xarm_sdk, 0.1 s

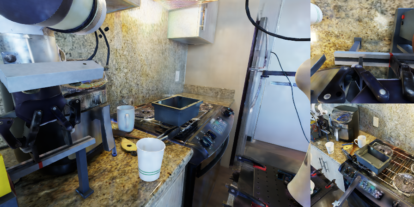R 539 415 138, 0 -8 -100, 0 100 -8, 56. Camera 205 535 319, 53 -81 -25, -83 -55 3
arm.set_servo_cartesian([538.8, 414.6, 137.6, -175.6, -0.2, 179.8])
arm.set_gripper_position(556)

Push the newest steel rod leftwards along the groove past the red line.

arm.set_servo_cartesian([536.9, 423.2, 132.8, -175.8, -0.2, 179.9])
arm.set_gripper_position(549)
